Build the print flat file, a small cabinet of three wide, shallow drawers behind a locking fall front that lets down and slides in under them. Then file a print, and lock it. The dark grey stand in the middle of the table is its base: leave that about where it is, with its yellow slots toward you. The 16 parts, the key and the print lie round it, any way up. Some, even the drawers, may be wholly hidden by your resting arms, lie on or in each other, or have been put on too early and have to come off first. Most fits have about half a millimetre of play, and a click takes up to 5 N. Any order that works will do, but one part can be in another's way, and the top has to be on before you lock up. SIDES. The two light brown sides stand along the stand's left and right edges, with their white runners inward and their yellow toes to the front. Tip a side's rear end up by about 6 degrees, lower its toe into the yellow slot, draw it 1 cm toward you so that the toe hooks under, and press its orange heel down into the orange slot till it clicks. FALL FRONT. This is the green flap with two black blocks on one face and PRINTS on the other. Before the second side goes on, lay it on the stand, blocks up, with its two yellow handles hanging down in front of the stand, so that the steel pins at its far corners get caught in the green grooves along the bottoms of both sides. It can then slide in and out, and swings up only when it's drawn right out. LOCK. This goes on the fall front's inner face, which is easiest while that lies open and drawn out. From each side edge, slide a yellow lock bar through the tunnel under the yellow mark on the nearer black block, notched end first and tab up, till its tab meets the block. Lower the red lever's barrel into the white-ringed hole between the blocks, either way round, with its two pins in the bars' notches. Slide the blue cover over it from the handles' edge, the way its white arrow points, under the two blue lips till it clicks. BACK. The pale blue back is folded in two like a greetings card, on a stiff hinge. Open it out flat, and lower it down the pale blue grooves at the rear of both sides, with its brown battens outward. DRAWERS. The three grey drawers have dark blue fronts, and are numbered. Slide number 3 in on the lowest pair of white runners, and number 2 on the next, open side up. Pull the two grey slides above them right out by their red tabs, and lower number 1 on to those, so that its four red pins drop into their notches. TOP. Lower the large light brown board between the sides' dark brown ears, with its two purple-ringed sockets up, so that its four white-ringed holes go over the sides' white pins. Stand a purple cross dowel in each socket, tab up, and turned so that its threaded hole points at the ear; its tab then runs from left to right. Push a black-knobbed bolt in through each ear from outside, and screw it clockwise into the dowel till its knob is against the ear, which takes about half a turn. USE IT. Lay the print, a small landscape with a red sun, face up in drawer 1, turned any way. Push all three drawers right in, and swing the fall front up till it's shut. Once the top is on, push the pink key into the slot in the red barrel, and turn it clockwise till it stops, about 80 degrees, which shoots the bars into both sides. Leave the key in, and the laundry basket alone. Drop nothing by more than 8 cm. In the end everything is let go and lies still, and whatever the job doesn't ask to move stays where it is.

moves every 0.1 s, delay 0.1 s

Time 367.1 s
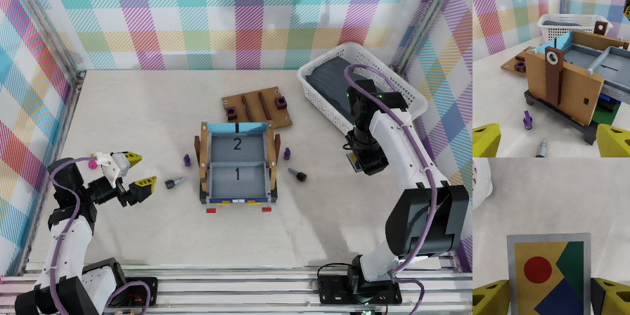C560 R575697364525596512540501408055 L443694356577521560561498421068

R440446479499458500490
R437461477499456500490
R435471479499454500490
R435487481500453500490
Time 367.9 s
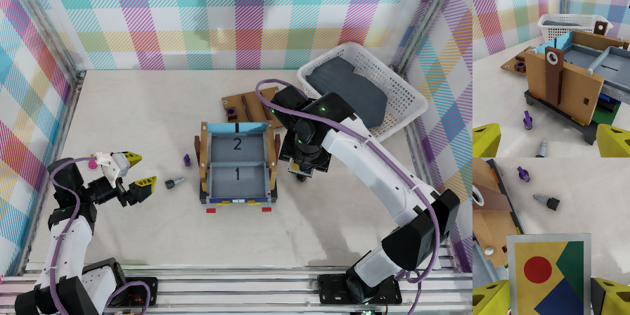C560 R533688353507597525598498481055 L443694356577521560561498421068

R421517500506451503490
R422514501508453504490
R424511501508455505490
R439512503508464505490
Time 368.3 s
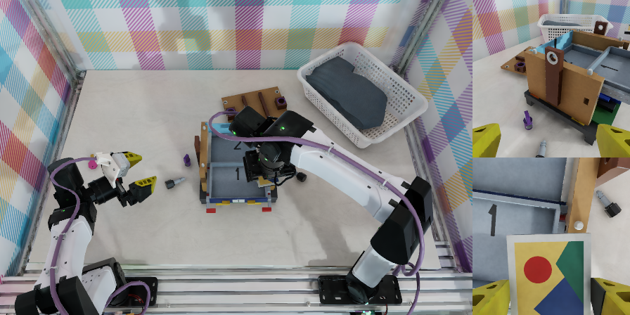C560 R512695350496596526596497528055 L443694356577521560561498421068

R451513504507471506490
R467514506506482506490
R478517506505489506490
R483510506504494506490
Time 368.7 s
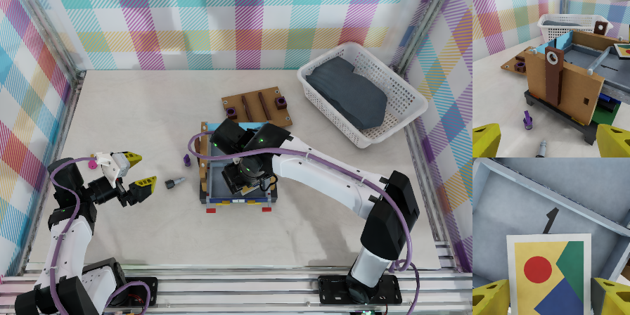C560 R504703350490596527588496548055 L443694356577521560561498421069

R485502506504496506490
R484493507504497507490
R486492506503498506490
R488493504503498505490
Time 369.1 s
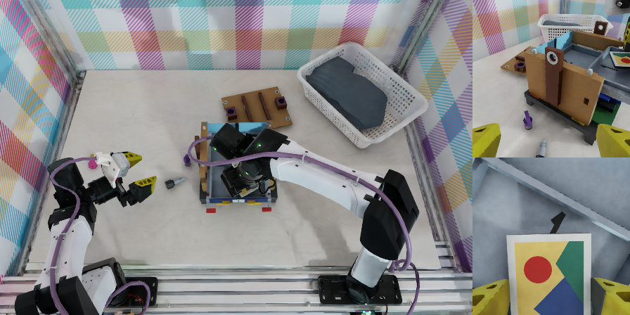C560 R503705351489595528587496550055 L443694356577521560561498421069

R489493504503498505490
R490493503502498505490
R492494502502499504490
R495495501
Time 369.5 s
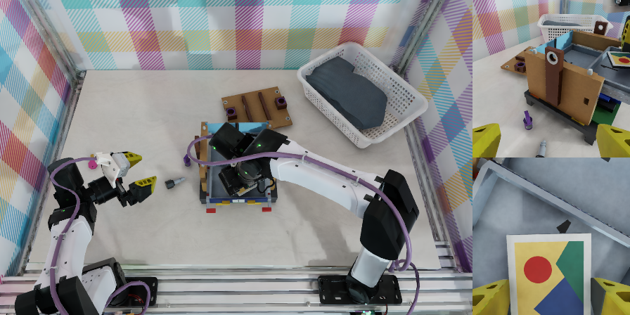C560 R501704352485595529586498551055 L443694356577521560561498421069

R497496501
R499496500
R500496500
R500497500
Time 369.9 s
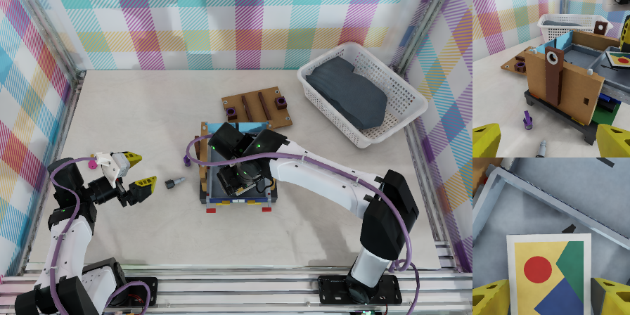C560 R500704352484594530586498551055 L443694356577521560561498421069

R500497500
R500497500
R500497500
R500497500
R500497500
R500497500
R500497501
R500497501
R499502501
R499506501
R498509501
R499512500
R501516499
R503519498
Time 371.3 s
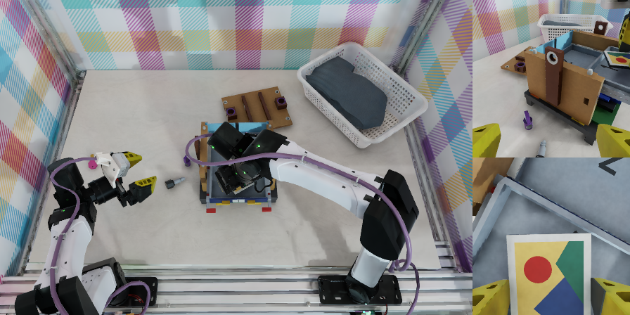C560 R499704353482593531586499551055 L443694356577521560561498421069

R503520498
R503517498
R503514498
R503512498
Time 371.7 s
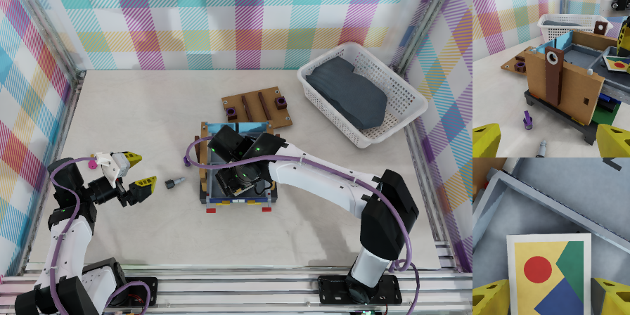C560 R499707353482593531586499551055 L443694356577521560561498421069

R503512498
R504512498
R504510498
R502506499
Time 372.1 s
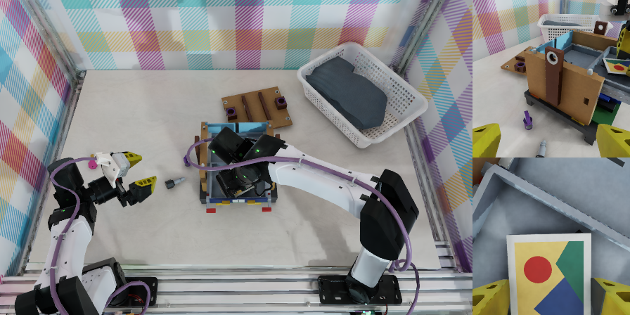C560 R499709352483594530586499551055 L443694356577521560561498421069

R501503500
R501503500
R501503500
R501502500
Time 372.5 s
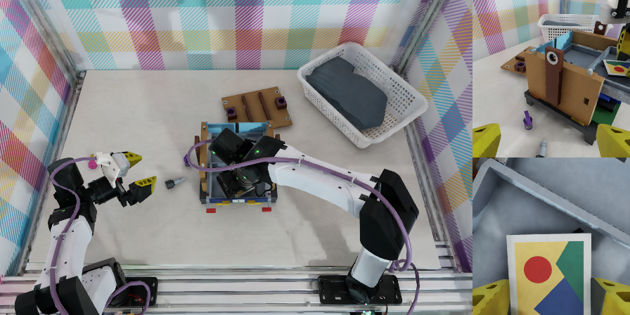C560 R500709352483594530586499551055 L443694356577521560561498421069

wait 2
R500499500
R500497501
R500497501500500500523
R500497500500500500523
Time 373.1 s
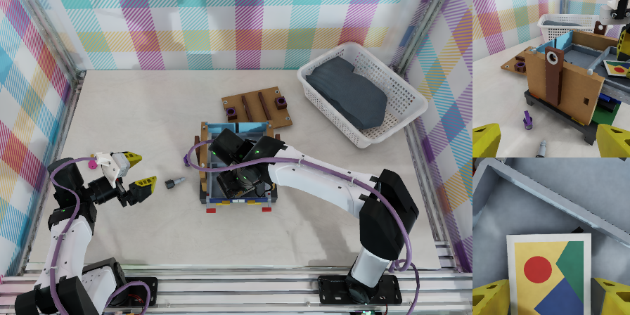C560 R500709352483594530586499551057 L443694356577521560561498421069

R500497500500500500520
R500497501
R500498500
R500498501
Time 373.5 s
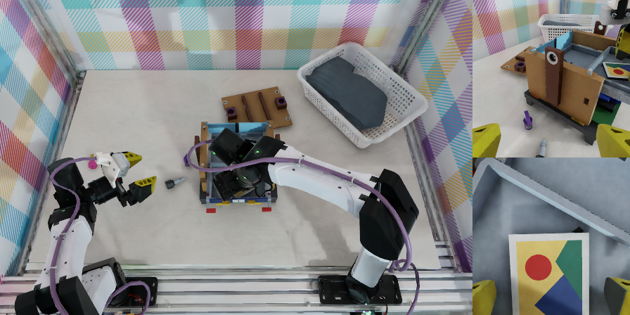C560 R500709352483594530586499551077 L443694356577521560561498421069

R501489499
R502480498
R502474497
R504473496
R506482495
R507489494
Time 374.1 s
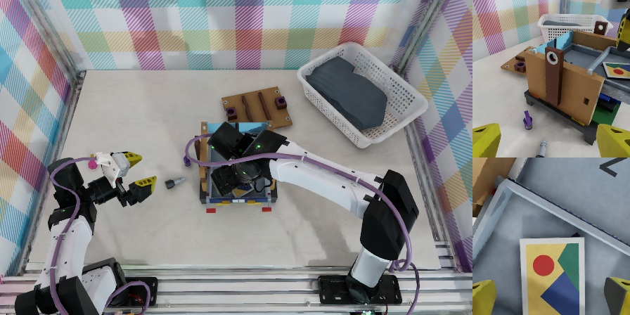C560 R499703353482593531586500551077 L443694356577521560561498421069

R506493494
R505493495
R504492496
R503492496
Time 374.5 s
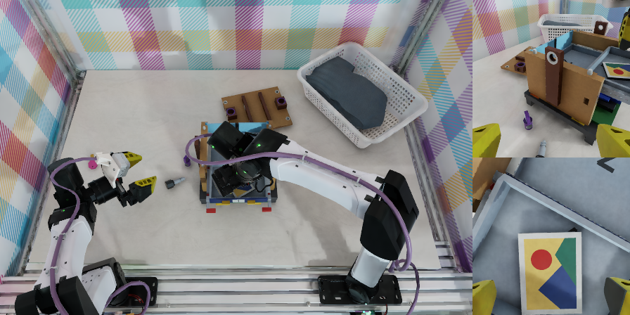C560 R500703352484594530586499551077 L443694356577521560561498421069

R502492497
R501493498
R501494498
R500496499
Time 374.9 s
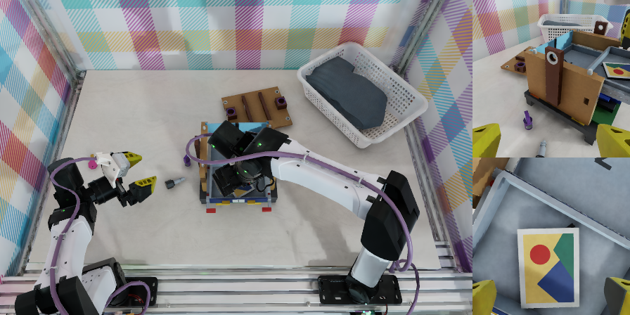C560 R500702352484594530586499551077 L443694356577521560561498421069

hold
hold
hold
hold
R500491489508504504460
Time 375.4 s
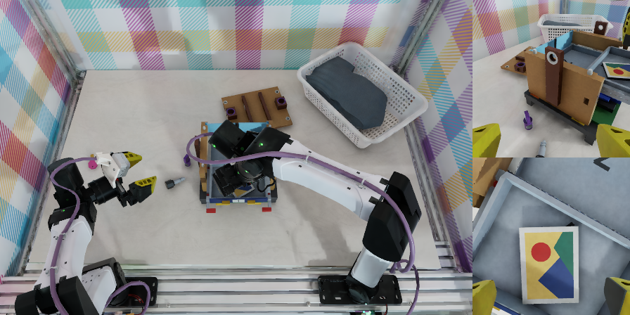C560 R500701351483594530586499551077 L443694356577521560561498421069

R500480477516509508460
R502485464526515512460
R502494465534521515470
R502515477533524515480
